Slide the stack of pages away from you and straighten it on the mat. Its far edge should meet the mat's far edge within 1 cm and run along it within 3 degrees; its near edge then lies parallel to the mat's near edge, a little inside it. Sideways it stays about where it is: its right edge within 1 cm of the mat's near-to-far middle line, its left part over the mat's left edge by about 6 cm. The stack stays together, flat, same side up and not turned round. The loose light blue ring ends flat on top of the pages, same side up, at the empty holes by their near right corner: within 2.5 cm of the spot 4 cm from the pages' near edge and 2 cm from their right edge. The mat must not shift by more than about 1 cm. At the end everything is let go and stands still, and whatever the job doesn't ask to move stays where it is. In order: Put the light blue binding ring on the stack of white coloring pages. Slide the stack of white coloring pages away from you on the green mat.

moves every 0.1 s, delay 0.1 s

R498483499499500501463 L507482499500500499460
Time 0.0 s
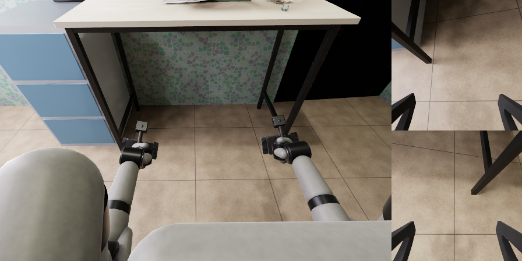C545 R583654388513565575598479501089e573602270 L442658385485566573598522500089e454602268

R496465499499500502463 L515465499500499498460
R495448500501500502476 L521451499500499498469
R495445499500501502500 L522448498499498498490
R495445498500501503500e498499504 L525447497e517504505
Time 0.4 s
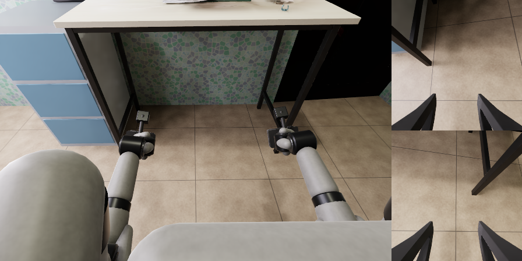C545 R581642387511567573598481502050e575602270 L446643384485567572598520501044e454603268

R497444498500501502500e497498508 L526446498500499497500e522503509
R494442499500500503500 L529444500500499496500
R493442500500500503500 L528447499499499496500
R495441500501501503500 L526441501501499497500
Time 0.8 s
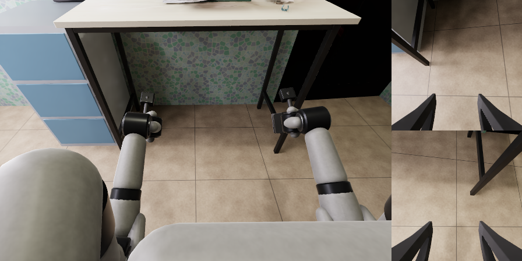C545 R579621385511570571599483501050e575600273 L456622382486570570599516503044e460603271

R493441500501500504500 L525440501501499497500
R493441500500500503500 L527442500500499497500
R492441500500500503500 L527442502504499497500
R494461501502500503500 L516462502501499499500
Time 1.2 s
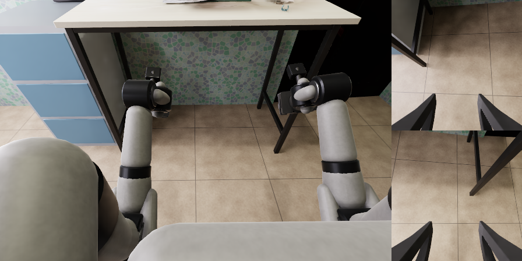C545 R576601383508572569599487501050e575595281 L465601382488570570599513504044e466599280

R500460499500501501500 L515464500502500499500
R502475498 L510474498497499499500
R499459499 L517462499502499498500
R500468499 L510472498499499499500
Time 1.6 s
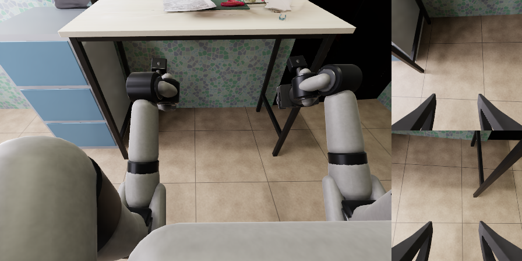C545 R574597383507572569599490501050e577594283 L470596382489568572599511505044e470599282

R499481500 L508483497496500499500
R498468500500501502500 L509472498499498499500
R497476497 L509475497497498499500
R496458499500500503500 L518461499502500498500
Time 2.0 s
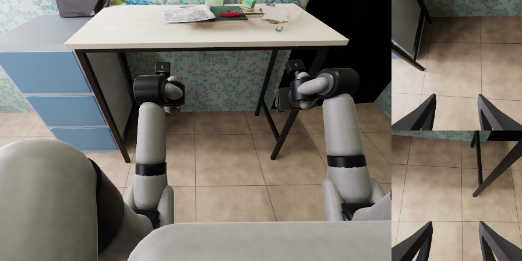C545 R573600382505573568600491502050e576594282 L475598381489569571599509506044e474599281

R498468500 L511471499499499499500
R500480500 L507482498496500499500
R498468499 L510473498499499499500
R498475497e494473498 L508475497497499500500
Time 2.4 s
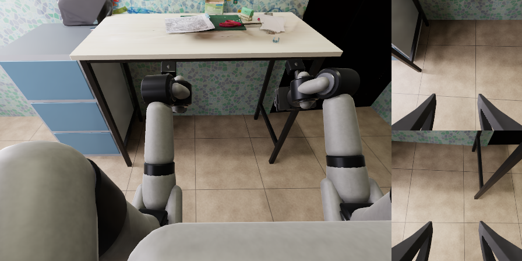C545 R572600382504573568600493502050e576595282 L477600381490570570599508507044e478599281

R496459499500501502500 L517461499502499498500
R495470499 L510470498498499499500
R495461499502499502500 L517461499501499498500
R499468499500501501500 L509471498497499499500
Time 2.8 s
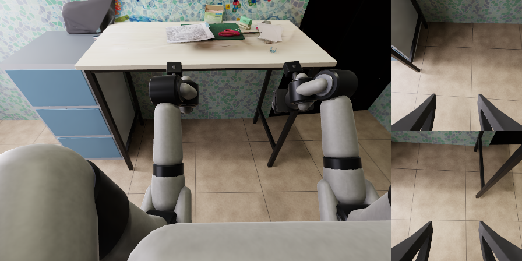C545 R571601381503574567600494502050e574595282 L482599380490570571600506508044e483599281

R497460499503500502500 L518462499501499498500
R498471498498502502500 L511473498498499499500
R500481498498502501500 L508482498496501499500
R498472498499500501500 L510473498498499499500
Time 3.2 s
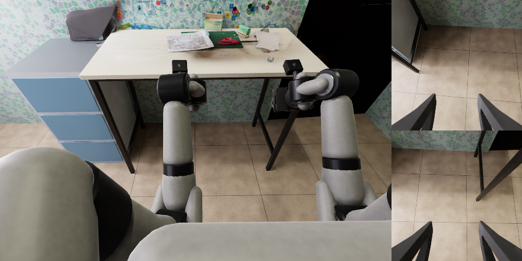C545 R570600381502573568600496502050e573596281 L487598380491571570600504508044e488598281

R498473498498501501500 L508475497497499500500
R497461499502500501500 L518461499501499498500
R497469498498501501500 L510471498498500499500
R497461499502499502500 L517460499500499498500
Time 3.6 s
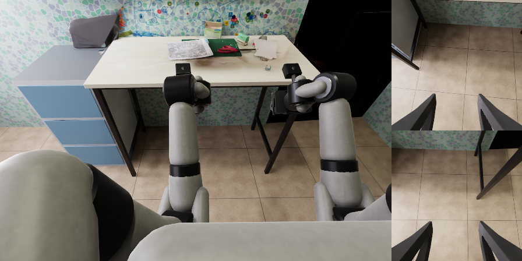C545 R569601380501574567600497502050e572597281 L490599379491572569599503510044e491598280

R497472498500500502500 L509471498497499499500
R498480497496502500500 L508481499
R498471498500501501500 L510472498
R496474498499501502500 L508476498
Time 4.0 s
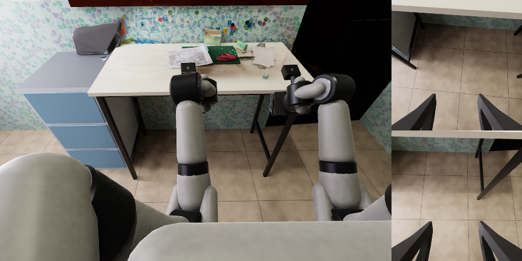C545 R568603379500575567600498502050e572597280 L493600379492574567599502510044e495597280

R498480498498502501500 L508481500
R498474498499501501500 L509475500500499498500
R498478498498501501500 L508481498
R497467499500500501500 L514466499
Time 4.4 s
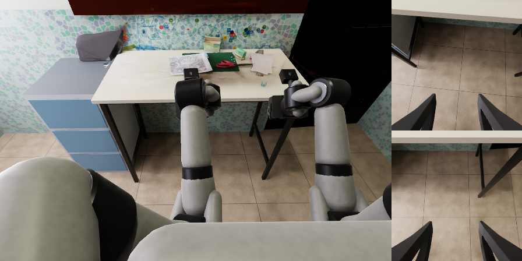C545 R567606379500576565600499501050e570598280 L496604378492574567599501511044e497598278

R496474498499501501500 L509475500e515465494
R499484498 L507484501e512475496
R499493499 L504496500
R500498500 L503499500
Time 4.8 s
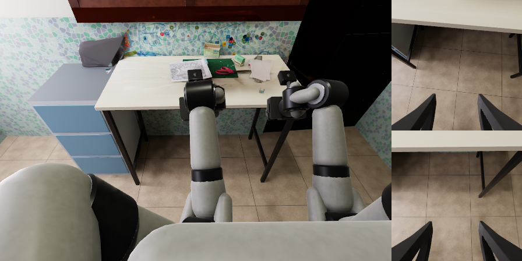C545 R566607378499576565600500501050e569599279 L498605378492574567599500511044e501597276

R500499500 L502499501
R500499499 L502499501
L502498501
hold
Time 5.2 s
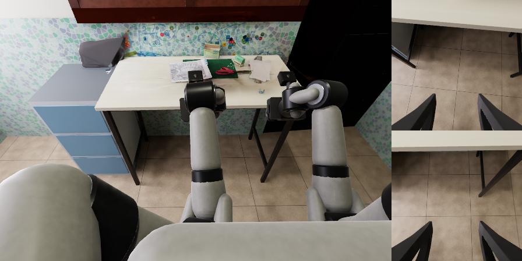C545 R566608378500577564600500500050e568599279 L499605378492574567599500511044e501597276

R500498501
R500498501
R500498500
R501498500
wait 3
B505499500
B510499500
B514498500
B518498500
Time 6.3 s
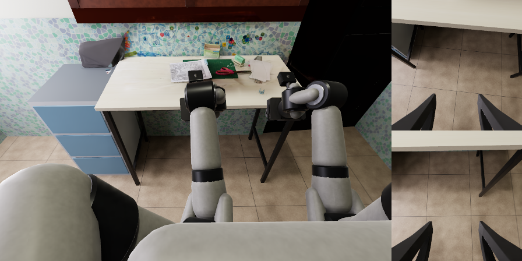C545 R566608378500577564600500500050e568599279 L499605378492574567599500511044e501597276

B519497500
B519497500
B520497500
B519497500
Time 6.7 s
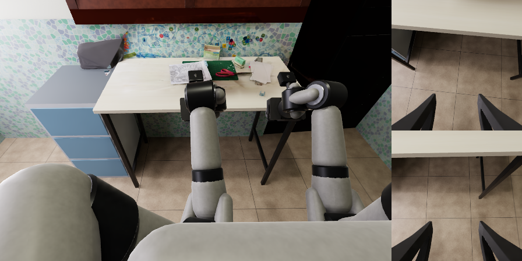C545 R566608378500577564600500500050e568599279 L499605378492574567599500511044e501597276

B520497499
B519497499
B519497500
B519497500
